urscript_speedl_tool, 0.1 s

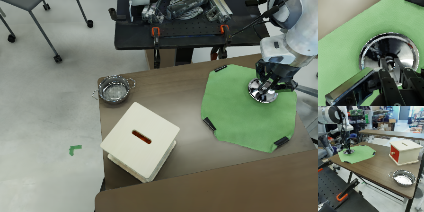R 351 615 387, -1 100 2, 67 2 -74, 18. Camera 642, 0 89 46, 100 -1 0

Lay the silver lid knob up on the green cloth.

speedl(in_tool([0.000, 0.000, 0.000, -0.04, 0.00, 0.00]), a=5)
rq_move(255)
